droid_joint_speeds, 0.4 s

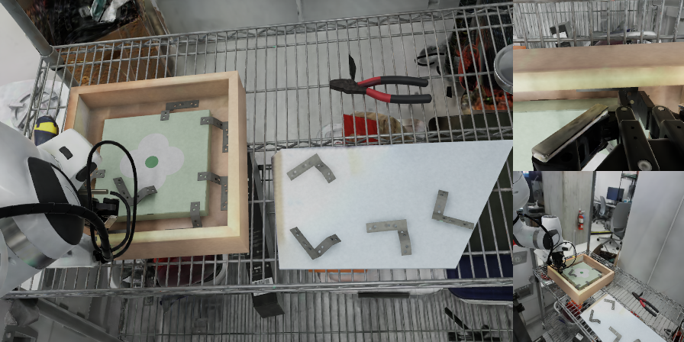R joints 6 39 12 -111 -23 155 33, 608 205 68, 11 0 -99, -5 100 0, 15. Camera 295 -207 866, 44 17 -88, 6 -98 -16

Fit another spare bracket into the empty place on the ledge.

[0.01, 0.05, -0.01, 0.03, 0.00, 0.01, 0.00, 1.00]
